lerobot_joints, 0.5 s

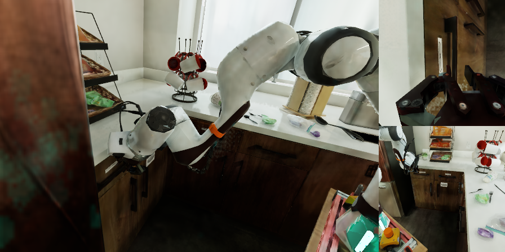R joints 30 49 1 -89 -72 160 -17, 678 413 -54, 62 2 -79, -73 -35 -58, 31. Camera 152 653 389, 61 -67 -42, -69 -71 12
{"j1.pos": 30.4, "j2.pos": 48.9, "j3.pos": 1.4, "j4.pos": -89.2, "j5.pos": -71.5, "j6.pos": 159.8, "j7.pos": -16.5, "grip.pos": 35}

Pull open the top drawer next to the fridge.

{"j1.pos": 30.6, "j2.pos": 51.0, "j3.pos": 0.7, "j4.pos": -87.2, "j5.pos": -72.3, "j6.pos": 160.7, "j7.pos": -16.2, "grip.pos": 34}
